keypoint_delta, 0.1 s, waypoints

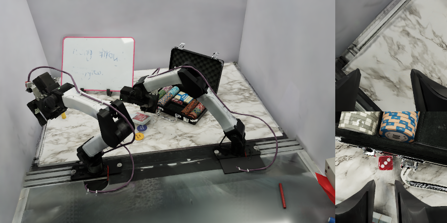R -74 893 1119, 27 64 72, 94 -2 -34, 23. L -493 759 894, -62 66 42, 57 1 82, 61. Camera 928, 0 63 78, 100 0 0

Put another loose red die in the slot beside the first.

R501505506506501497497500500 L501500500502500504496500497
